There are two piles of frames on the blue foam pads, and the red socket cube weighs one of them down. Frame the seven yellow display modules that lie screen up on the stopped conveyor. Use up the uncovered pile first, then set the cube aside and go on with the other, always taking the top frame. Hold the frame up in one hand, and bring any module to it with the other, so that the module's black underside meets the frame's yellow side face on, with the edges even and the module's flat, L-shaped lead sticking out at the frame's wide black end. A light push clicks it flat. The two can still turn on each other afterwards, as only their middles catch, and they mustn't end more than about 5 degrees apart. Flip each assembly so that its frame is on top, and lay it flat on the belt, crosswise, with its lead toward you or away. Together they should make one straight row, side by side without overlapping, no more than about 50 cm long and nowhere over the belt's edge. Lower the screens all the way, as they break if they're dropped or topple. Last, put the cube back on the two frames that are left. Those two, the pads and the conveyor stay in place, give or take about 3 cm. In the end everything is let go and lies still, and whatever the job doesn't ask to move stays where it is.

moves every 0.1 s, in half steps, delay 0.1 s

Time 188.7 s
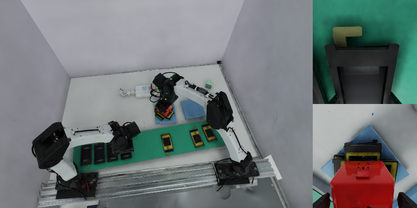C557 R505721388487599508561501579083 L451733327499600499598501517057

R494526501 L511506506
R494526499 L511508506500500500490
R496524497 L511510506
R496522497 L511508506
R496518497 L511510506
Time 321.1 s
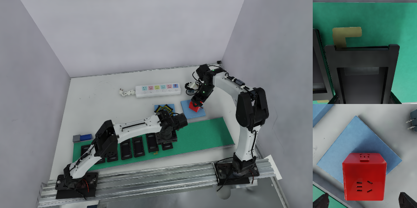C557 R555719396487599508561501579087 L506726337503600501599497517057

R499500496
hold
hold
hold
R498504500 L500504502
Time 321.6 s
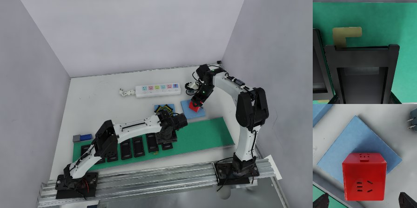C557 R555719396487599508562501578087 L506726337503600501599497517057

R498510500 L500510502500500502490
R497524504 L500520502497500504490
R495534505 L501528504
R492542511 L501532504497500504490
R490538515 L503530505
R489530519506500503500 L506524503498500502490
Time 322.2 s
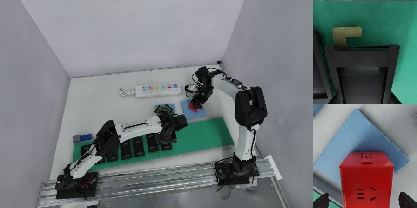C557 R555725395489599505563503578087 L505730337500600500598500517057

R489522519508500503500 L508520503
R489518519508500503500 L508520503
R490518515506500503500 L510516503500500500490
R490518515506500503500 L510512503
R490514513 L512510504
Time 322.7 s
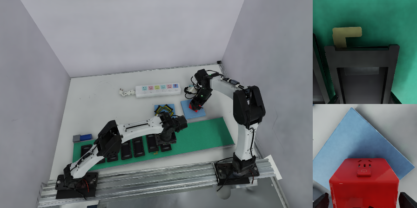C557 R555729396488599506563503578087 L504733337498600499598502517057

R490512511 L512508504
R490510513506498503500 L512510504
R490508511 L512510504
R490506511 L512510504
R491502509 L512510504
